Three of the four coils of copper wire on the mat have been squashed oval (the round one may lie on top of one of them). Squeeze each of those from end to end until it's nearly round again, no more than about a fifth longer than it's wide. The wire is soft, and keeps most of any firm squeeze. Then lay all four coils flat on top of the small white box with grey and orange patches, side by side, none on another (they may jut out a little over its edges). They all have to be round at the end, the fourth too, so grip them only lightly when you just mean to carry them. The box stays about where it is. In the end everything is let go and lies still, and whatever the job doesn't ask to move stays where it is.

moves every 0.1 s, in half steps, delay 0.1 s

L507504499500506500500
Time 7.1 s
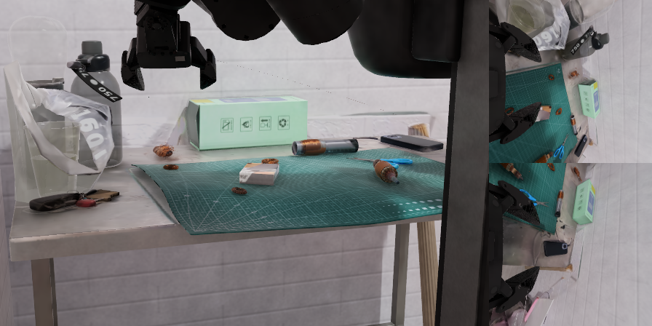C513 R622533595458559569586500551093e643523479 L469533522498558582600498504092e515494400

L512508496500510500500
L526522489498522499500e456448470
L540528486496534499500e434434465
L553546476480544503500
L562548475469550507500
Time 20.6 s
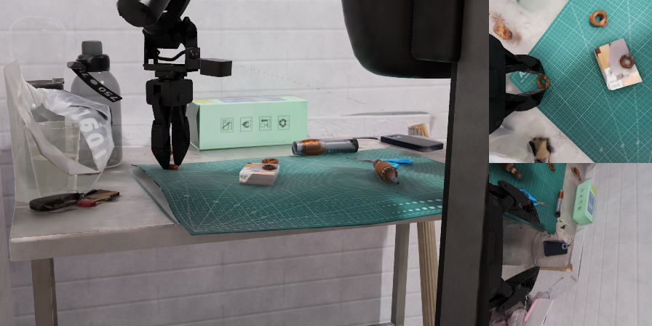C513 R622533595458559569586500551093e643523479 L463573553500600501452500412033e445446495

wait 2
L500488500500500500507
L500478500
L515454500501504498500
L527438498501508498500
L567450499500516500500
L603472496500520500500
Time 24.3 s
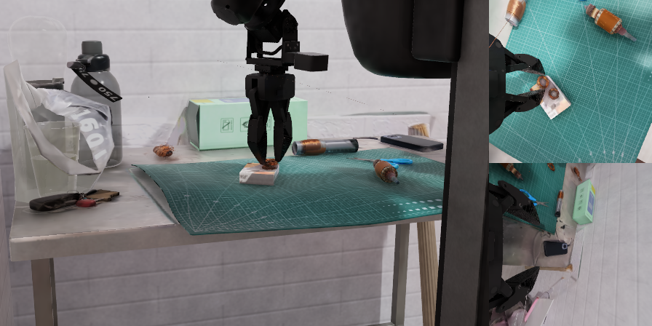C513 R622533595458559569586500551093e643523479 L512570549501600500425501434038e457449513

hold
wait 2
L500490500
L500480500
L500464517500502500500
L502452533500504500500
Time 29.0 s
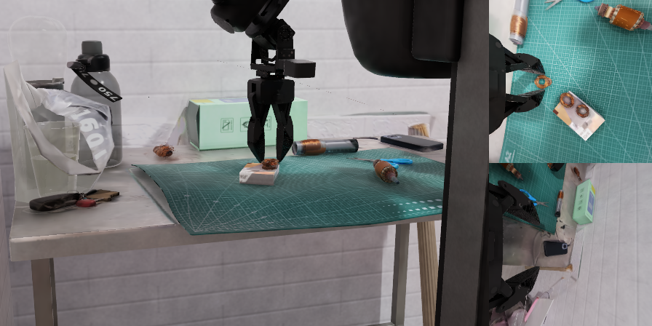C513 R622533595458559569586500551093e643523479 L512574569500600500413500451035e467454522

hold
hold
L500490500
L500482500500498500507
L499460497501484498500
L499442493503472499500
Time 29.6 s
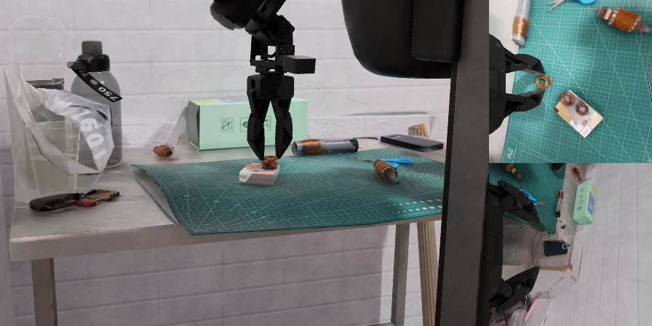C513 R622533595458559569586500551093e643523479 L512573568500600500413500451034e466453522

L486444464502458501500
L477456433500446500500
L473478412499440497500e435512426
L473494407501438498500e441528427
L480512415499446497500
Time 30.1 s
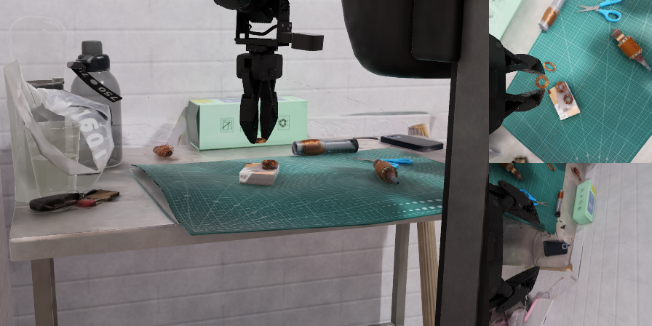C513 R622533595458559569586500551093e643523479 L505562555499600501447500415034e454449509

L488522433499458497500
L494524465499476497500
L500522485499488497500
L501512498
L499504502
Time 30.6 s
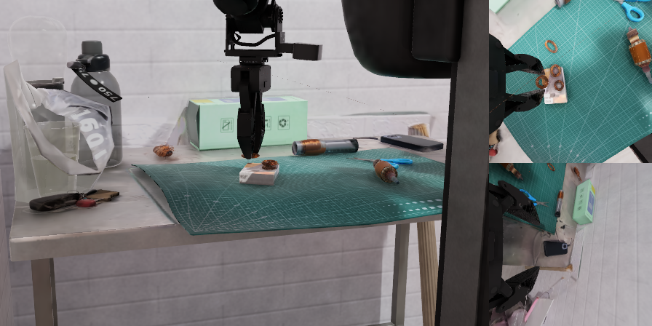C513 R622533595458559569586500551093e643523479 L503566544500600500471500404034e448456501

hold
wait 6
L498504499
L499508497
L499510497
L499512497
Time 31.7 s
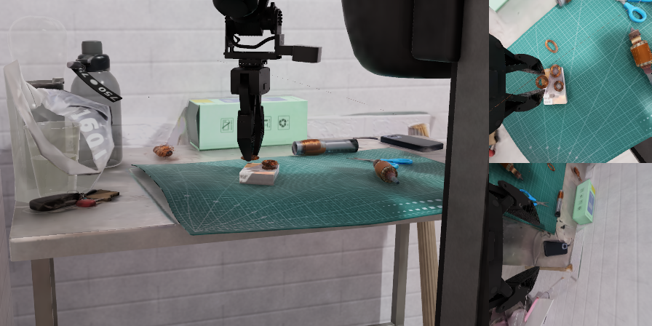C513 R622533595458559569586500551093e643523479 L503567544500600500472501404034e448456501

L498512499
L500510500
L500508500
L501508498
L501508498
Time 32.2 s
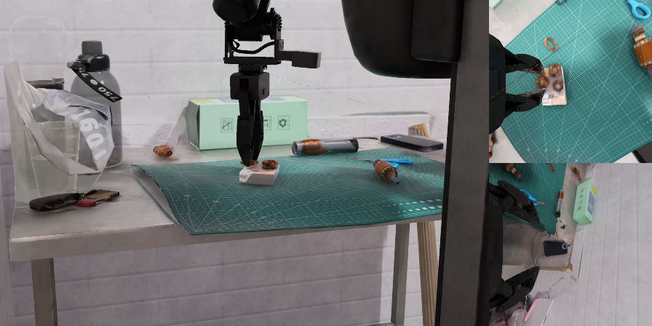C513 R622533595458559569586500551093e643523479 L502570544500600500473500404034e449458502

L501506498
L500502500500502500514
L500500500500502500508
L500500500500500500505
hold
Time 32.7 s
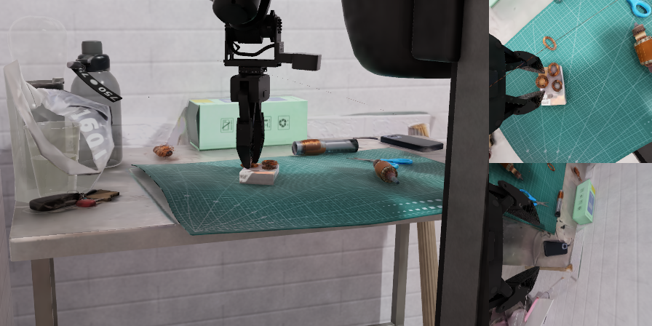C513 R622533595458559569586500551093e643523479 L502570544500600500472500404042e449458502

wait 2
L500490500
L500480500
L506462513500494500500
L510450523500488500500
L526462560502468501519
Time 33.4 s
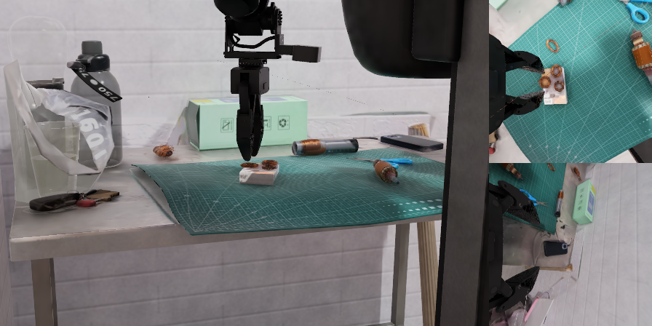C513 R622533595458559569586500551093e643523479 L502566545500600500476500403042e450457503

L537480584502448501519
L547498598503434499515
L548510597501426496506
L538534567501434496500
L527552539501442496500
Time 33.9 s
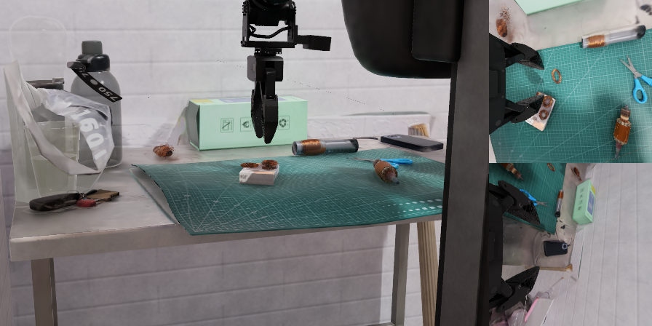C513 R622533595458559569586500551093e643523479 L510564566498600501528502404060e462468516

L516548509497462497500
L513532499497480497500
L504512500499492497500
L503504497
hold
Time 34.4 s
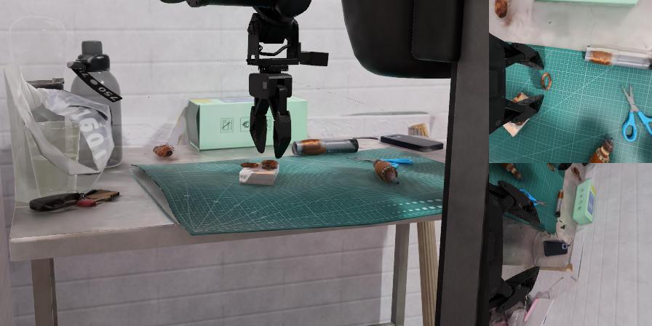C513 R622533595458559569586500551093e643523479 L512571569499600500550501414060e470482517

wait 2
L502504501500496500500
L501508503500492500500
L500510504500490500500
L500510504
L499510502
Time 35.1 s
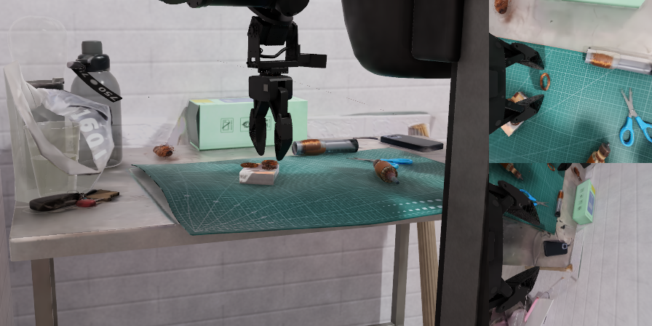C513 R622533595458559569586500551093e643523479 L512573569500600500555500416060e471482518

L500510500
L500510500e501486509
L499510502e501482509
L493506506
L497508503
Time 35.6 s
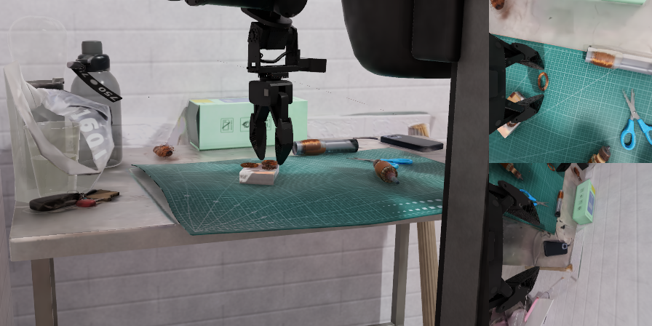C513 R622533595458559569586500551093e643523479 L513575569500600500555500417060e471481519

L500510500
L500512500
L500512500e503486510
L500500500
L500500500
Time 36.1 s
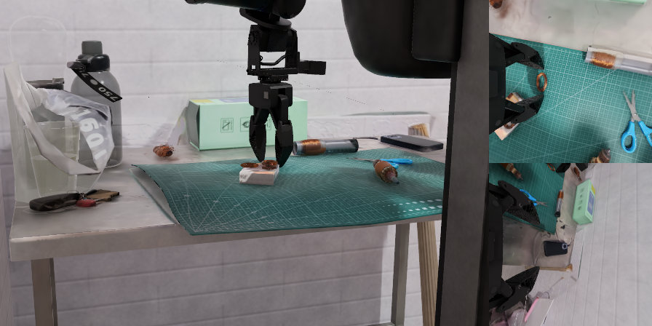C513 R622533595458559569586500551093e643523479 L513576570500600500556500417062e471480519

hold
hold
hold
hold
L496498499500500500462
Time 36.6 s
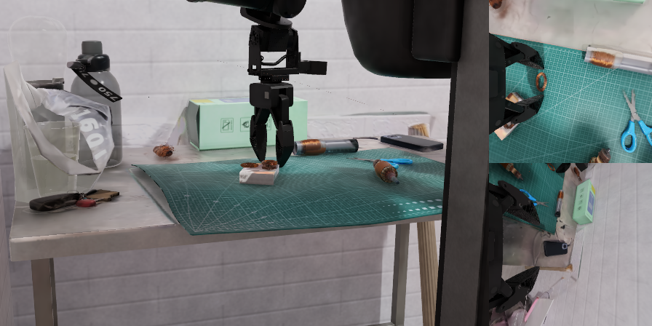C513 R622533595458559569586500551093e643523479 L513576570500600500555500417062e471479520

L496494499500500500462
L498496495498500499469
L503502493498500499484e500490504
L502502494498500499485
L499502497499500502485
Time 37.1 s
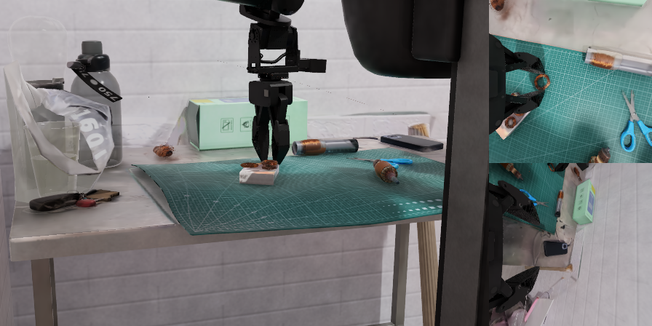C513 R622533595458559569586500551093e643523479 L513575570500600501555501417039e471478520

L499502497499500502486
hold
hold
hold
L499490497500500500507
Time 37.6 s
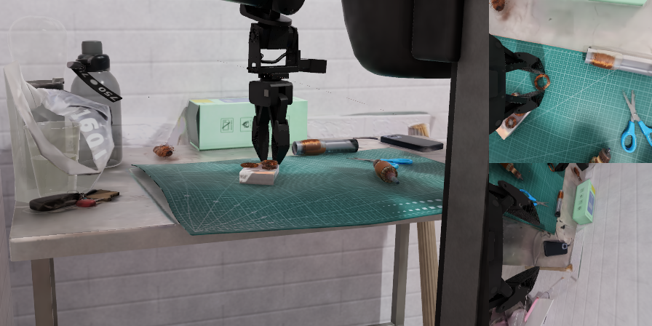C513 R622533595458559569586500551093e643523479 L512575570500600501555501417039e471477521

L499478497
L499446493500498500500
L496420490503494499500e479464498
L485432451505490498500e454460475
L468456412504486501500
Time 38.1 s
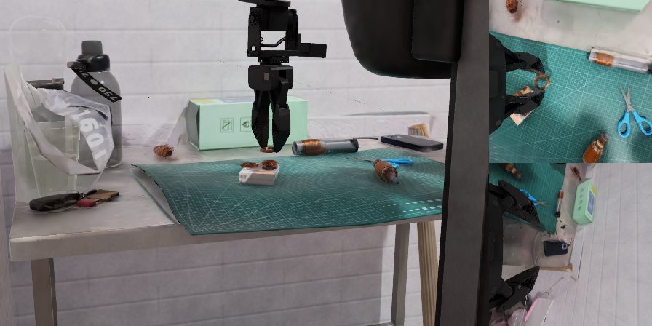C513 R622533595458559569586500551093e643523479 L512566564500600499558499418039e467474518

L460480385499486502500
L463492377500486500500
L469508395501486498500e436480423
L473520412500490500500e451478435
L482522448
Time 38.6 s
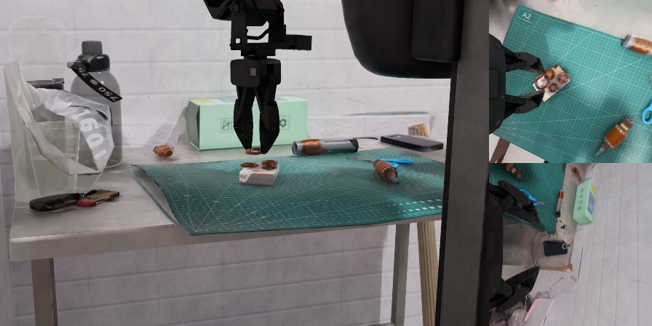C513 R622533595458559569586500551093e643523479 L504563538501600500568500427039e452471503

L492524477499498502500
L499514497
L501504498e498492499
Le497488501
L499496504
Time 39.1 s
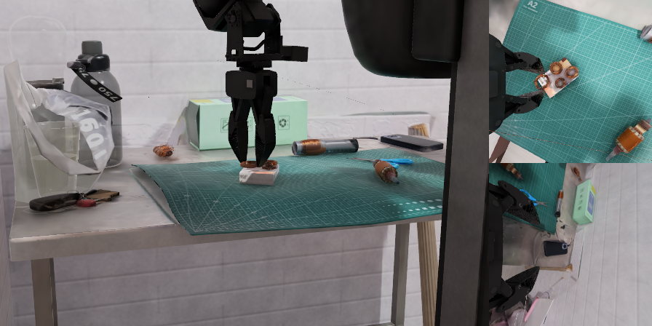C513 R622533595458559569586500551093e643523479 L503567533500600499569500428039e449471499

L500496504
L500496504
hold
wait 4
L500506500
L500510500
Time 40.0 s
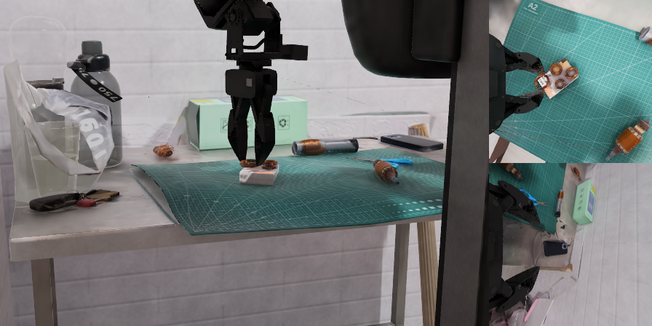C513 R622533595458559569586500551093e643523479 L503567533499600500569500428039e449470499

L501510498
L501512498e499488504
L501512498e499484504
L496508499
L499508497
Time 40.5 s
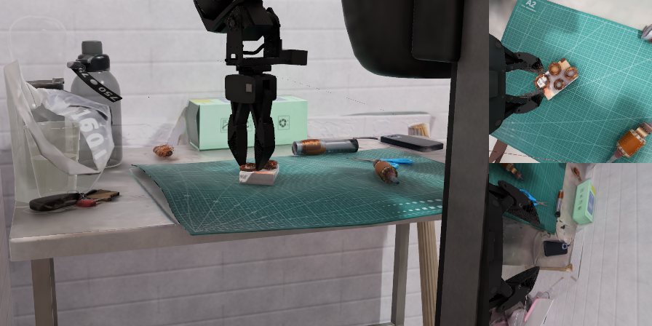C513 R622533595458559569586500551093e643523479 L502569533499600500569500428039e449469500

L500510500
L501508498
L501506498e500486504
L500500500
hold
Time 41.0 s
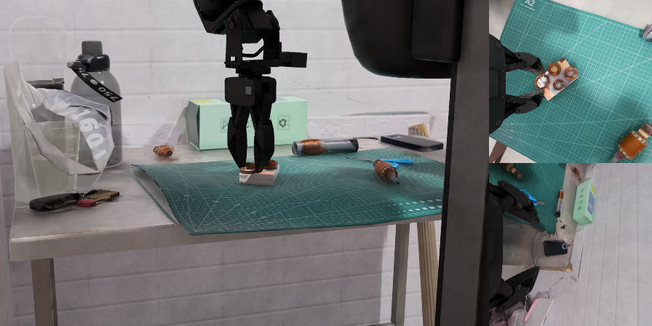C513 R622533595458559569586500551093e643523479 L502570533500600500569500428039e449468500

hold
hold
L503502499500500500514
L503500499500500500509
L500500500500500500506
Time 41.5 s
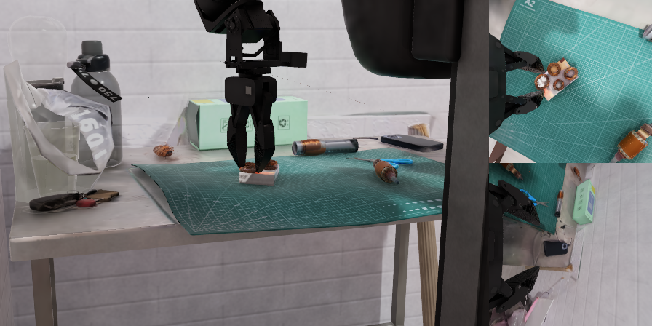C513 R622533595458559569586500551093e643523479 L502570533499600500569500428044e449467501

hold
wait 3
L500488500
L500478500
L496448500
L494426500
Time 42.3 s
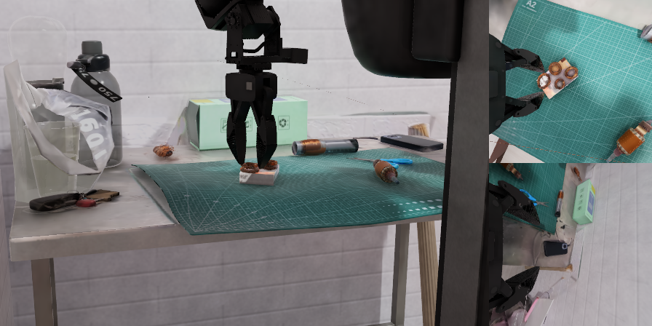C513 R622533595458559569586500551093e643523479 L503567532500600499569500428048e449465500

L481422494
L471426482
L471450480
L478472489e485468473
L490490492e493476486
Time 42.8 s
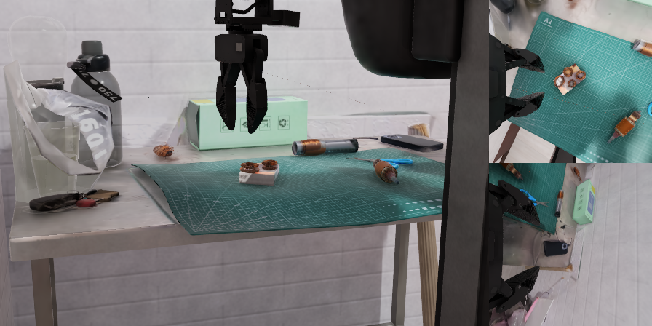C513 R622533595458559569586500551093e643523479 L498551529500600500569500428048e445457494

L494496498
hold
hold
hold
hold
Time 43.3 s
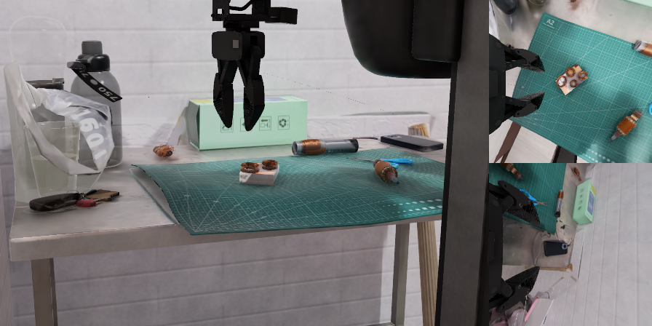C513 R622533595458559569586500551093e643523479 L497550528499600500569500428048e444454493

hold
hold
hold
hold
hold
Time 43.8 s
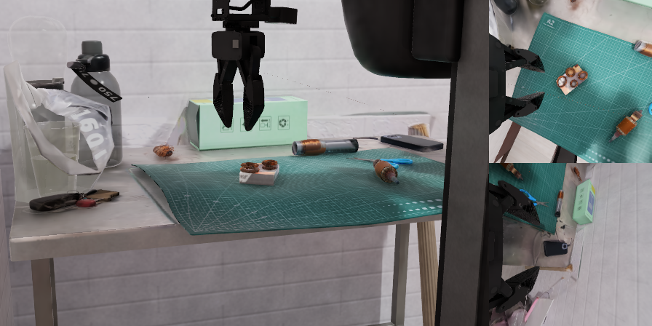C513 R622533595458559569586500551093e643523479 L497550528499600500569500428048e444454493

hold
hold
hold
hold
hold
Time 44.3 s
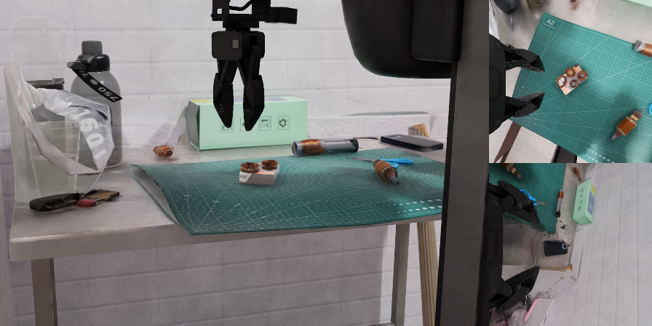C513 R622533595458559569586500551093e643523479 L497550528499600500569500428048e444454493

done
